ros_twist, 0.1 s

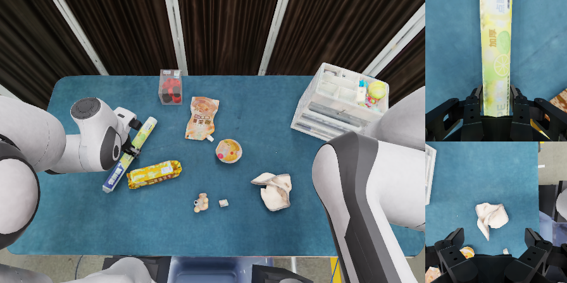R 325 -253 305, -3 1 -100, -100 1 3, 85. L 409 338 28, 0 0 -100, -34 -94 0, 35. Camera 162 7 861, 36 4 -93, 12 -99 0

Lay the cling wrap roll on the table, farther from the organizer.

right_twist: {linear: {x: 0.000, y: 0.000, z: 0.000}, angular: {x: 0.00, y: 0.00, z: 0.00}}
right_gripper: {position: 0.085}
left_twist: {linear: {x: -0.001, y: -0.001, z: 0.079}, angular: {x: 0.00, y: 0.00, z: 0.00}}
left_gripper: {position: 0.000}
